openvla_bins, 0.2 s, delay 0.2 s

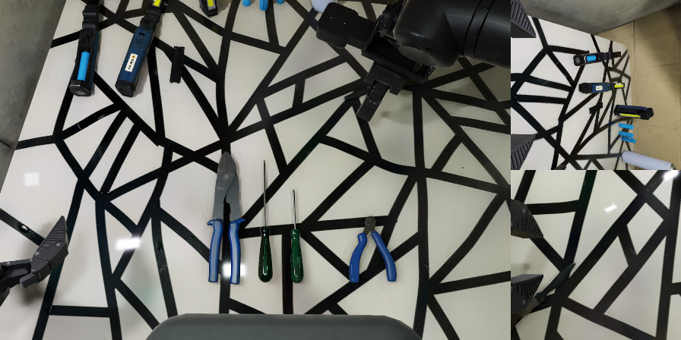R 209 -126 838, 0 25 97, 45 -87 22, 47. L -329 51 687, 22 -63 74, 96 26 -7, 108. Camera 846, -1 -25 -97

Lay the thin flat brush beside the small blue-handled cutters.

137 120 130 128 123 110 95 128 128 128 128 128 128 255
